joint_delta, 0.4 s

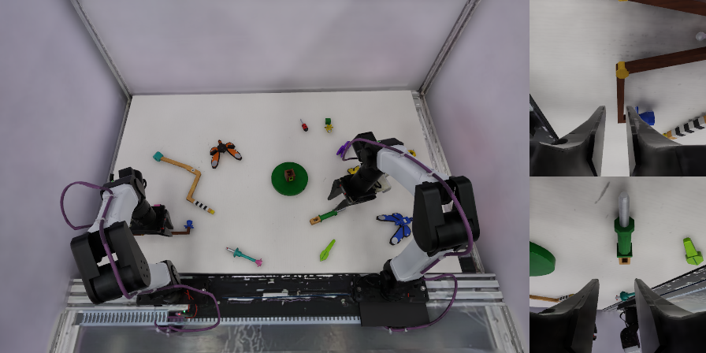R joints 11 95 61 -59 -16 81, 243 -173 74, -11 27 -96, -94 -35 1, 36. L joints 19 77 43 -59 -2 -70, 170 338 49, -8 1 -100, 100 0 -8, 19. Camera -150 17 968, 48 2 -88, -1 -100 -3

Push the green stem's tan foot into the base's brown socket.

R514495456545515498501 L499498517492500497499
